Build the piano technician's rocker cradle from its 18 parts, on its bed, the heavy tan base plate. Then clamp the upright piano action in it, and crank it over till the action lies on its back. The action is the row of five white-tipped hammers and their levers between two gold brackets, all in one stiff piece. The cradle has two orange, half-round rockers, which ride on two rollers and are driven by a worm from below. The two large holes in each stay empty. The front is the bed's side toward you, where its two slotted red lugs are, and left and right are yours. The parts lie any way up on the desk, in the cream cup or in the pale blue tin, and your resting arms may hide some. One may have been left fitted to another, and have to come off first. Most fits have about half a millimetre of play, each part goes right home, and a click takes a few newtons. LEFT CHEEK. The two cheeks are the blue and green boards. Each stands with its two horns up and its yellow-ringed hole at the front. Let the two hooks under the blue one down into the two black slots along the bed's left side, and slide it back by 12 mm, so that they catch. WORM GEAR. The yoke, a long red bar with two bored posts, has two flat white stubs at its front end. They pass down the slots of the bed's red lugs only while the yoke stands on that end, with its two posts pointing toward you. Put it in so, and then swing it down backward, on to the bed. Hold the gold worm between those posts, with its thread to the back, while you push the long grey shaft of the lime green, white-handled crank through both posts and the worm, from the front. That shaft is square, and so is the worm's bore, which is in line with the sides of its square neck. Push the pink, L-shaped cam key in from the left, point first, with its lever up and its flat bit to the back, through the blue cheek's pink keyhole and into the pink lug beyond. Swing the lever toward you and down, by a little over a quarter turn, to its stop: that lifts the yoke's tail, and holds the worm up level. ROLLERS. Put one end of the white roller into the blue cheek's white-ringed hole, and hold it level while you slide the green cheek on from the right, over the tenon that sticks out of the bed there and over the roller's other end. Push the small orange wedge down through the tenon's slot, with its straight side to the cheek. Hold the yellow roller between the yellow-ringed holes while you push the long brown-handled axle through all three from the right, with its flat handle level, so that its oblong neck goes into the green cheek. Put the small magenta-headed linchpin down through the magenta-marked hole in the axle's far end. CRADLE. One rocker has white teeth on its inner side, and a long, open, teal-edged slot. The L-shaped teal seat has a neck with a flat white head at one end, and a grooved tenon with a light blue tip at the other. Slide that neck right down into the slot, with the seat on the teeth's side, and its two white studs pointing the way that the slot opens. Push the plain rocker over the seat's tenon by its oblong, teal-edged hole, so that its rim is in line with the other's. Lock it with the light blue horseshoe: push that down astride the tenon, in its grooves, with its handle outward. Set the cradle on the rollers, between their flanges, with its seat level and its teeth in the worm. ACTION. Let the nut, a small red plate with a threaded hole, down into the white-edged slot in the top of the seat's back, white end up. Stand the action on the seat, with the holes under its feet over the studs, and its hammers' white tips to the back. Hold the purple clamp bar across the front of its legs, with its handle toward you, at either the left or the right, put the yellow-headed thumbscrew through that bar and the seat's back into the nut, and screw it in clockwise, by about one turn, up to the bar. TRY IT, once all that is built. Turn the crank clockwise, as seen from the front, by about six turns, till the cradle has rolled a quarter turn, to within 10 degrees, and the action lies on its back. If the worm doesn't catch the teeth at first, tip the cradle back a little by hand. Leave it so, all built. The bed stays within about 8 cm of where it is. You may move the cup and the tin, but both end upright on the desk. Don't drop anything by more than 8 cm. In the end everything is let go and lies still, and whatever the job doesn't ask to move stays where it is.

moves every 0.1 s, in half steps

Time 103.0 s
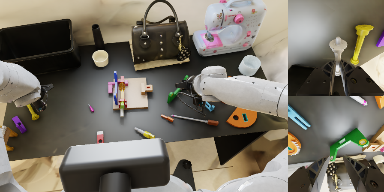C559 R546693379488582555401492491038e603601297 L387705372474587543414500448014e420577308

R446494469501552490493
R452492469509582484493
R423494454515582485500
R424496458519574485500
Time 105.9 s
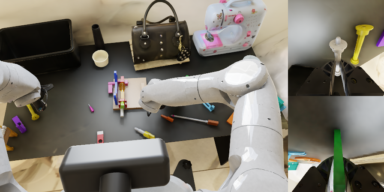C559 R541706382546570554424499565010e566610321 L387705372474587543414500448014e420577308

R500502498500500500491
R500502498500500500491
R500496498
R500492498
R500476496
R502462494
R502464496
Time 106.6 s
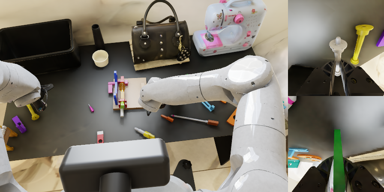C559 R541701380546570554424499565010e567607321 L387705372474587543414500448014e420577308

R502472496
R502484498e500478502
R502494500e496484502
R500496502
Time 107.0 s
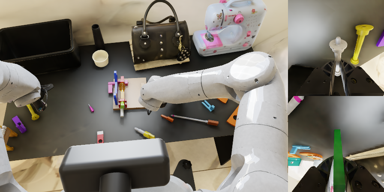C559 R542699380546570554424500565010e567604321 L387705372474587543414500448014e420577308

R500496502
R498496502
R498496502
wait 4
R507486488493494512491 L512486501500506500490
R511472477489488525491 L524472503498512500490
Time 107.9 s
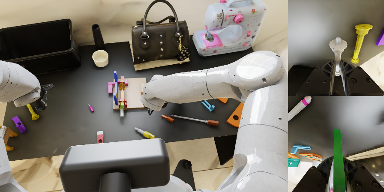C559 R541697378540575554422497562010e572602319 L388703372475587543413499451014e421575308

R520462473488488529491 L555452511492526502490
R520462471488488529491 L581438517490538503490
R513476483493494518491 L603434524492548504490
R508490496 L613440524490554503490
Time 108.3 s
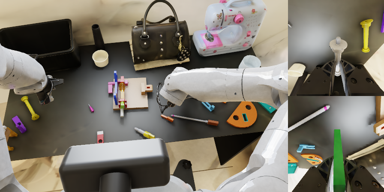C559 R545692374524583550419489557010e588597311 L405692375486590542403495478014e429566306

L623450525490558503490
L627456527494558504490
L627464523496560502490
L627468525496562502490
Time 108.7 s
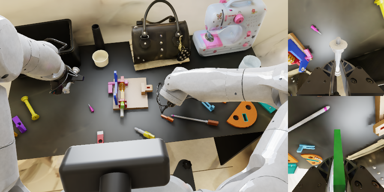C559 R544692374524583550419489557010e588597311 L431684379502592539403493522014e440561305

L627472527500562502490
L629476527502564502490
L631482525504564500490
L631488527506566498490
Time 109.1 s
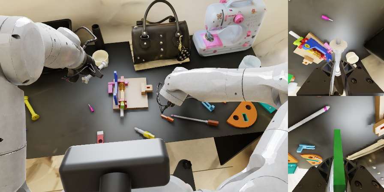C559 R544692374524583550419489557010e588597311 L457679385519591536424491564013e448562305

L631500523508566498490
L631506525512566499490
L629524525514568499490
L625536525516568497490
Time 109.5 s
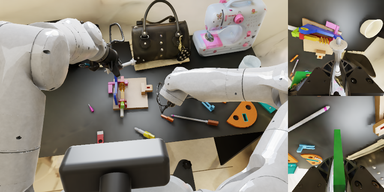C559 R544692374524583550419489557010e588597311 L483679391536588531463482591013e455571309

L599564522514558497490
L573584522512550497490
L531584510508534496490e485602525
L502574502504518498490
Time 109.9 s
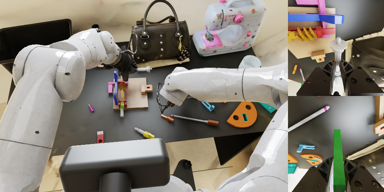C559 R544692374524583550419489557010e588597311 L495693396547585526493474596013e456589314

L486540501500506498490
L486518497
L490504499
L496502498
